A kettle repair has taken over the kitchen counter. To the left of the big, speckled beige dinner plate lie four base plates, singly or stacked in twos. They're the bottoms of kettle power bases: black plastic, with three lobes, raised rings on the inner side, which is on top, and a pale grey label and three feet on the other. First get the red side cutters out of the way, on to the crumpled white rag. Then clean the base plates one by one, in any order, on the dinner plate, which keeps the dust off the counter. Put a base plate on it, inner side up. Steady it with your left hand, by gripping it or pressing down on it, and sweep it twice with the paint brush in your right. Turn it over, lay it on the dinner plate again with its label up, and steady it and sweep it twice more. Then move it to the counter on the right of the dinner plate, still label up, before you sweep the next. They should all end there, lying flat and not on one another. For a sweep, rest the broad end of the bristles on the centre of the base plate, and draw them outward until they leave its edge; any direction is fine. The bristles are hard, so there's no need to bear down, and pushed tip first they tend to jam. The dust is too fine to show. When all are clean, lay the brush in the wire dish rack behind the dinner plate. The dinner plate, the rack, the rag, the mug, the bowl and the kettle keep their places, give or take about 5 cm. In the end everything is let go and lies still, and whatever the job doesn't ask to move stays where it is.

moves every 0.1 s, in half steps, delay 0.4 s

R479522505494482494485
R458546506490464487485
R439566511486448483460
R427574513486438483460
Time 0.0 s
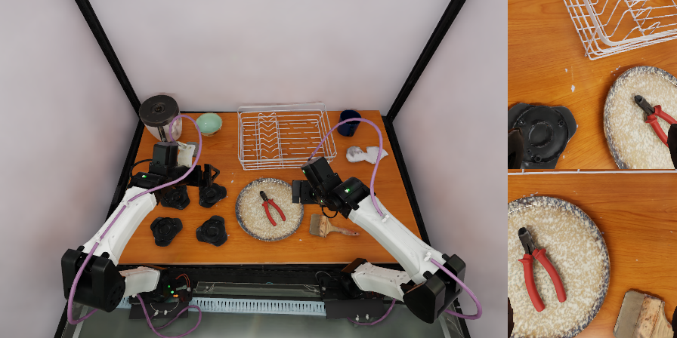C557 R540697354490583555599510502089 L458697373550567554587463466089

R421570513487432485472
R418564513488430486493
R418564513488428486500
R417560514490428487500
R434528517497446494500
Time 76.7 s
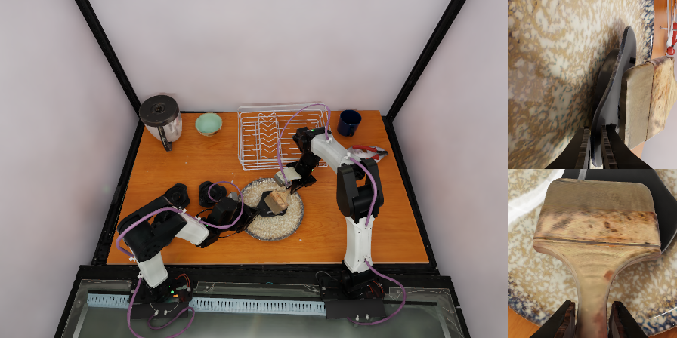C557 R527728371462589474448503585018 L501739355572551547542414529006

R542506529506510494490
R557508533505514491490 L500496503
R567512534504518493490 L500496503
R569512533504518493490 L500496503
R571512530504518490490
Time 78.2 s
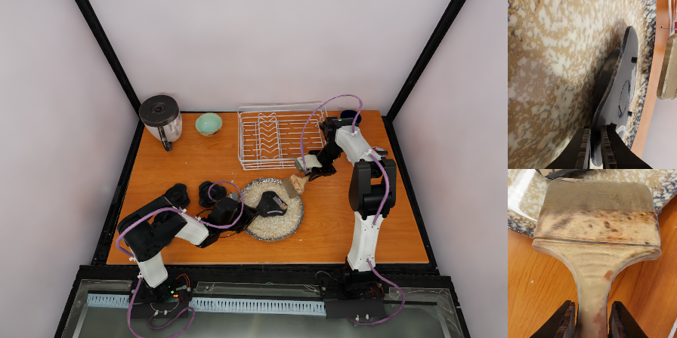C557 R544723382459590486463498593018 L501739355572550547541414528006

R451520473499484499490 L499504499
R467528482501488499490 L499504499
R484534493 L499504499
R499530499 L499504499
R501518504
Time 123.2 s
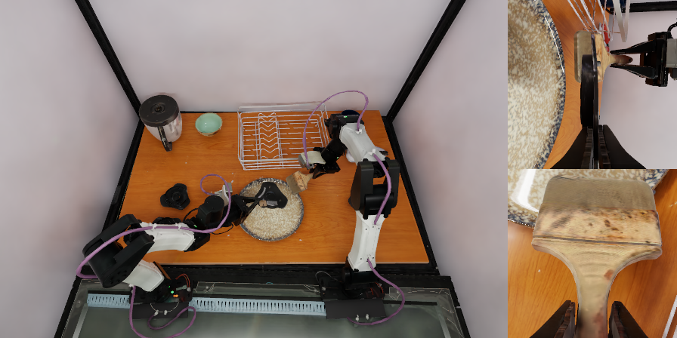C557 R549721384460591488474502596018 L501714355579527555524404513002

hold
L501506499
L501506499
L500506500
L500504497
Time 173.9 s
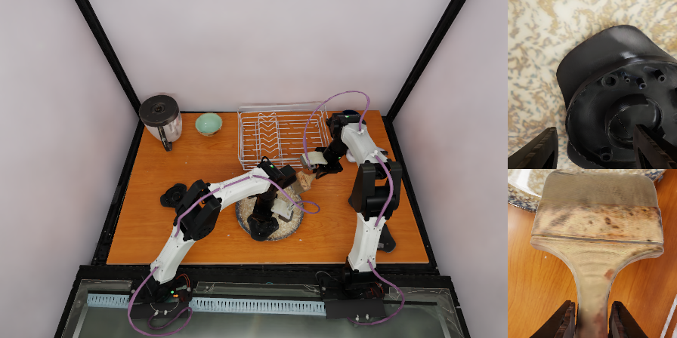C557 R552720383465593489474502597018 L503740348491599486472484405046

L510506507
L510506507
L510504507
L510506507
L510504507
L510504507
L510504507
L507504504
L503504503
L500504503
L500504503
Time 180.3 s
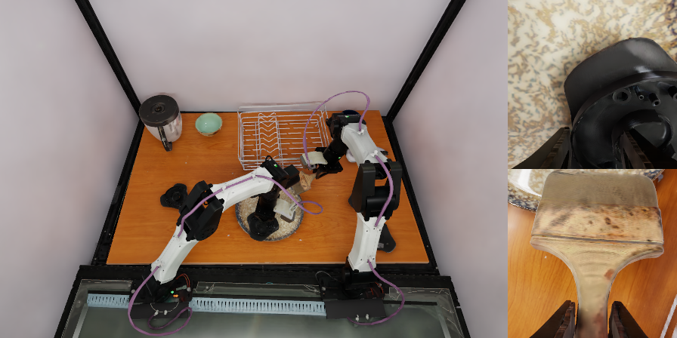C557 R552720383465593489474502597018 L504737347489598484472482406029

L490460479494496497490
L491458480494498497490
L494458483
L497460489
L500472494
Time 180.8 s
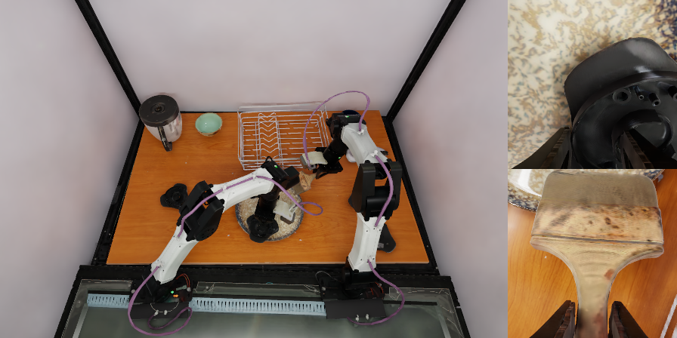C557 R552720383465593489474502597018 L503738345488598482473479406029

L501488499
hold
L504506504
L504504504
L504504504
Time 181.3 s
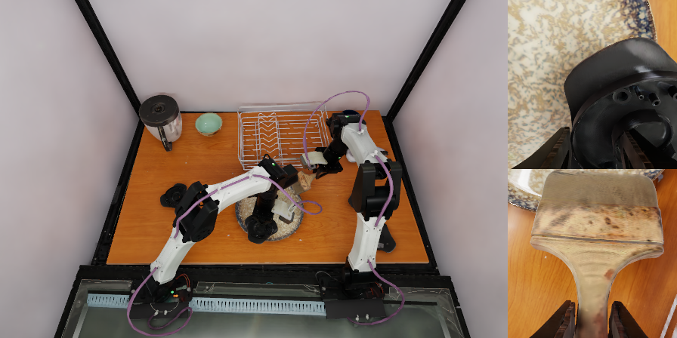C557 R552720383465593489474502597018 L502732342490597479474477406029

L504504504
L504504504
L504504504
L504504504
L504504504
L503506503
L500506503
L500508503
L500508503
L500524500503500500490
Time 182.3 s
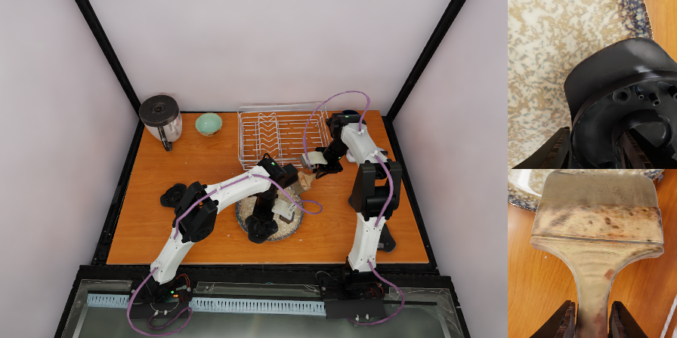C557 R552720383465593489474502597018 L502731343491598480474478406029

L501540499506500500490
L500550497508500500490
L497552497507500501490
L497542503508500500490
L497536509508498500490
L493526507507498501490
L492518506
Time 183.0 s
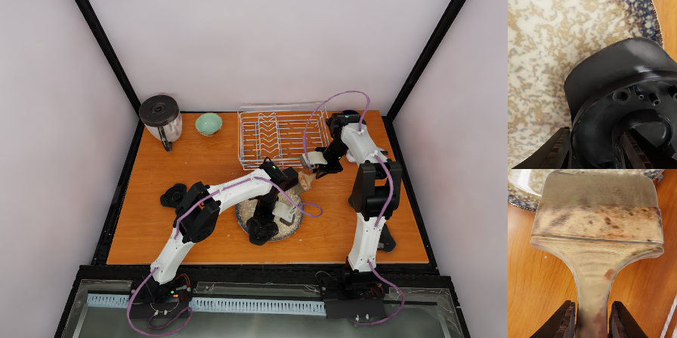C557 R552720383465593489474502597018 L503737341490598480473478406029

L490514504
L487512502
L486512500501500504514
L486512500501500504512
L489508500501500504511
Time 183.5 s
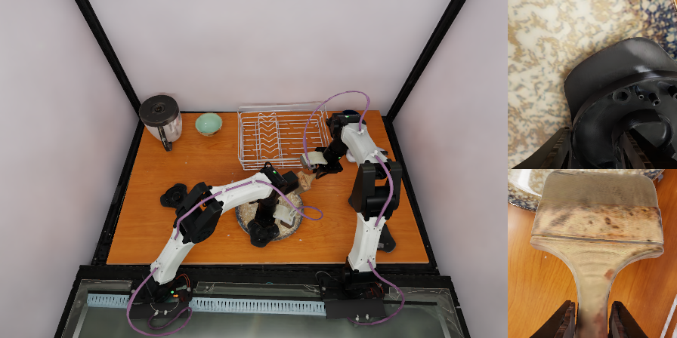C557 R552720383465593489474502597018 L504740342493598483473481405029

L492504500
L492504500
L492504500
L494474500504500496500
L494442500510500490500
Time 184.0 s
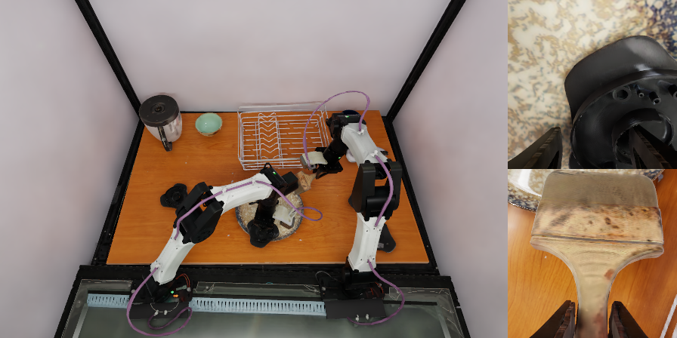C557 R552720383465593489474502597018 L504741342492598483473481405041

L496414499517500483500
L504390499521500476500
L510394490533502471500
L512416479545506471500
L508444466552506475492
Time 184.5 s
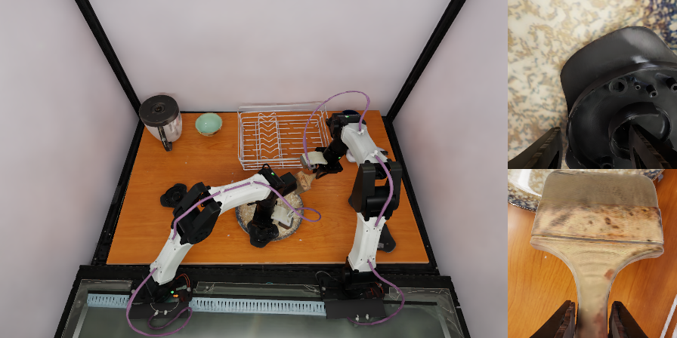C557 R552720383465593489474502597018 L501740342492599485473484405040

L515454470555506475492
L519456483559502471492
L522452491562500468500
L522454491563500466494
L525454491562500465500
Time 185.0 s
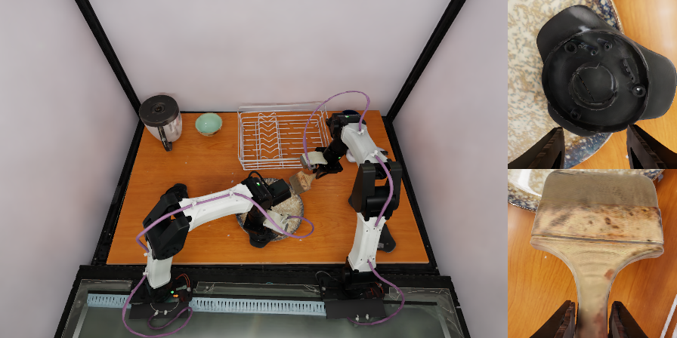C557 R552720383465593489474502597018 L497729333500600506467506406033

L525460491560502463500
L525464491560502461500
L525470491559502459500
L528470488559502456500
L531470488559502454500
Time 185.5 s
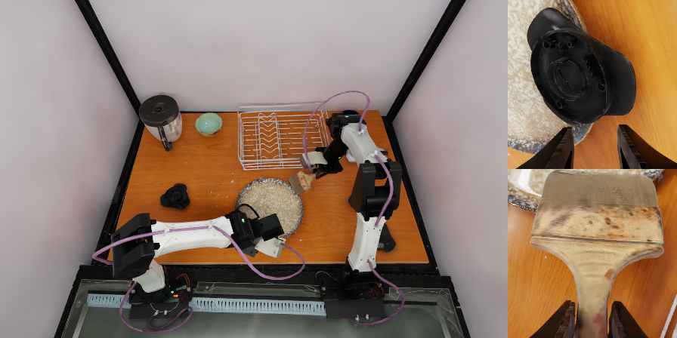C557 R552720383465593489474502597018 L494727326511592538462539416026

L531468488557502452500
L532466487557502449500
L532462484556502448500
L534464482556500448500
L532466481553498448500
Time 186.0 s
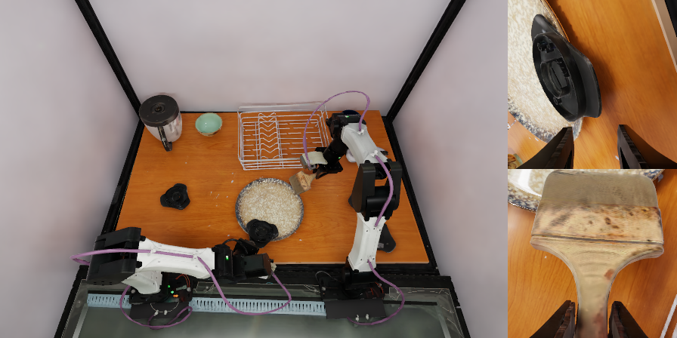C557 R552720383465593489474502597018 L491731320525574562460567437026

L534482497537490458500
L533494512523482467500
L534484516511482472500
L531476514507486473500
L530466509502490474500
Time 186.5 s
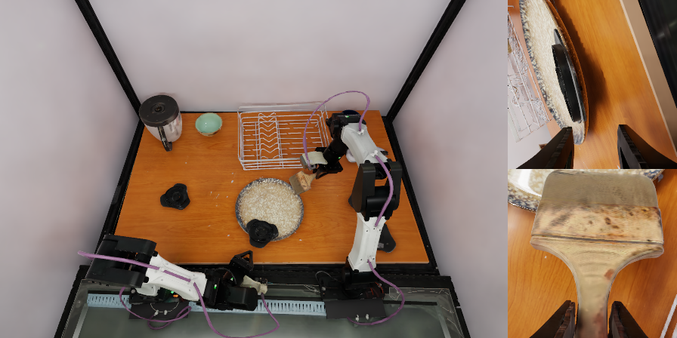C557 R552720383465593489474502597018 L491734314541548578468587463026

L530466507502492477500
L527470507502492480500
L526470505503492483500
L526472505503494483500
L521478501501496487500
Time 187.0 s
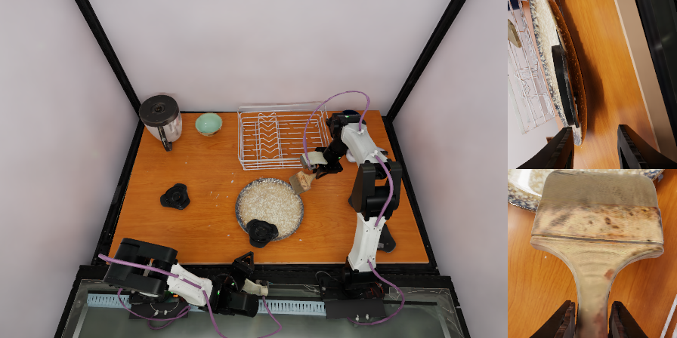C557 R552720383465593489474502597018 L492736316539543581474590466026

L513488501501498493500
L506496500
hold
hold
L499504499
